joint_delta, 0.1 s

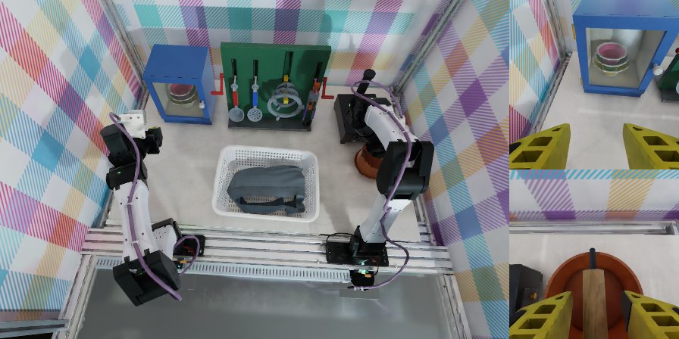R joints 4 108 86 -71 45 95, 344 -402 140, -1 -70 -71, -100 -1 2, 41. L joints 24 48 43 -21 17 9, 297 385 251, 90 8 -42, 9 -100 0, 43. Camera -182 30 944, 46 2 -89, 5 -100 0

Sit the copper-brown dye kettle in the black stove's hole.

R502485489519505496501 L500500500500500500501
